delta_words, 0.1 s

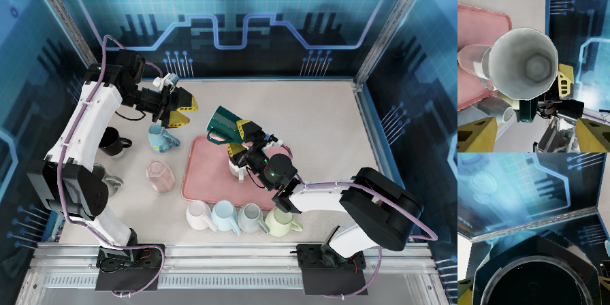R 15 617 423, -57 -12 82, -31 95 -8, 77. L -109 546 434, 87 50 1, 50 -87 -2, 60. Camera 850, -1 87 50, 100 1 0

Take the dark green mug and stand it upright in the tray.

R right 1 up 49 near 5 tipaway 5 tipleft 8 close 24 L right 3 up 2 away 6 tipnear 1 cw 1 tipright 4 close 1
